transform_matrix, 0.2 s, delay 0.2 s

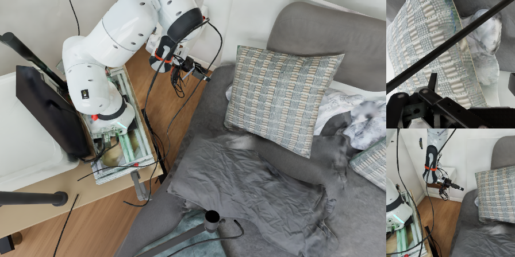R 470 80 203, 70 -54 -47, 23 80 -56, 88. Camera 167 -456 1215, 11 28 -95, 93 -37 0
matrix: -0.678 0.229 0.698 0.470 -0.283 0.796 -0.535 0.080 -0.679 -0.560 -0.475 0.203; gripper: 0.088

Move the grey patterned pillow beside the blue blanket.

matrix: -0.624 0.364 0.691 0.498 -0.352 0.659 -0.665 0.073 -0.697 -0.658 -0.283 0.174; gripper: 0.077
